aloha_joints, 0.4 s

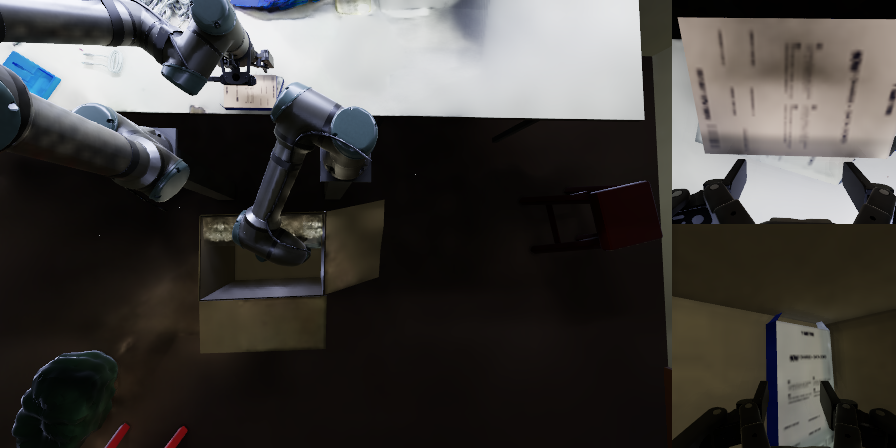R joints 62 -213 -54 -40 114 137, -247 -139 44, 32 -64 -70, -2 -75 67, 52. L joints -127 -88 -142 -29 97 143, 245 -13 805, 20 0 -98, -1 100 0, 88. Camera -246 -202 1634, 4 -7 -100, -1 -100 7
[-2.222, -1.542, -2.477, -0.504, 1.699, 2.490, 1.00, 1.078, -3.726, -0.950, -0.696, 1.996, 2.393, 0.59]

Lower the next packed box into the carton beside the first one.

[-2.192, -1.532, -2.413, -0.622, 1.661, 2.553, 1.00, 1.111, -3.727, -0.987, -0.653, 2.011, 2.418, 0.60]
